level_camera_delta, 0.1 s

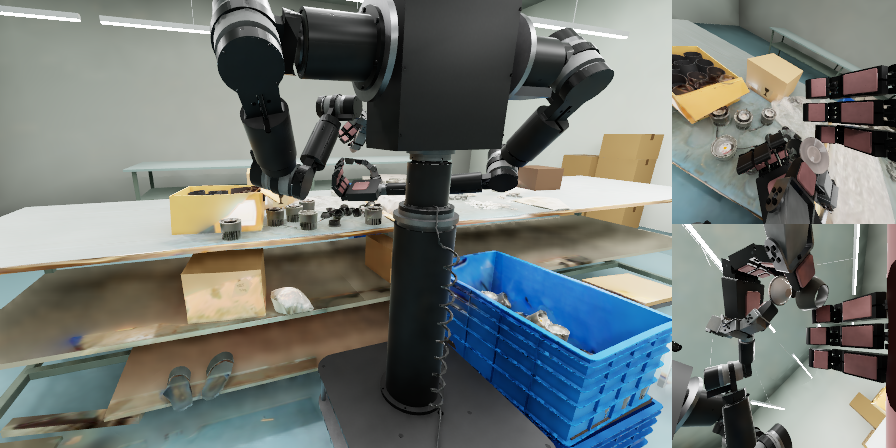R 56 118 1349, -33 -57 75, -93 5 -37, 42, tips -24 92 161, -29 142 170, -37 155 138, -33 174 111. L 64 53 1346, 55 81 22, 24 11 -97, 34, tips -21 -98 158, -24 -148 163, -39 -150 124, -39 -169 98. Camera 389, 0 28 96, 100 0 0

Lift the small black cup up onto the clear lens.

R500500500500500500499t501500501i500500500m500500500r500500500 L489515512496499497499t499500499i499500500m500500500r500500500
